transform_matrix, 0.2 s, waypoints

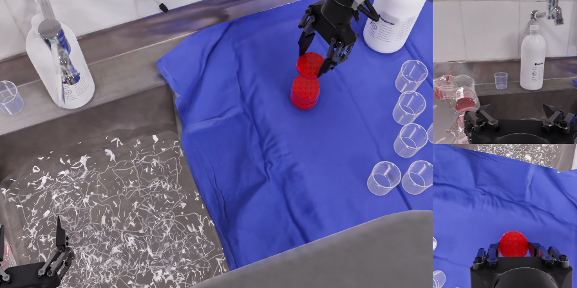R 518 -329 128, -5 20 -98, 97 26 1, 51. L 413 202 98, 95 -18 -27, -18 -98 1, 89. Camera 81 7 978, 38 -14 -92, -34 -94 0
right matrix: -0.257 0.965 -0.047 0.518 0.945 0.261 0.199 -0.329 0.204 0.007 -0.979 0.128; gripper: 0.051
left matrix: 0.270 -0.181 0.946 0.413 -0.038 -0.983 -0.177 0.202 0.962 0.012 -0.273 0.098; gripper: 0.089

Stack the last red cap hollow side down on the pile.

right matrix: -0.252 0.966 -0.056 0.519 0.946 0.258 0.198 -0.343 0.205 -0.003 -0.979 0.092; gripper: 0.009
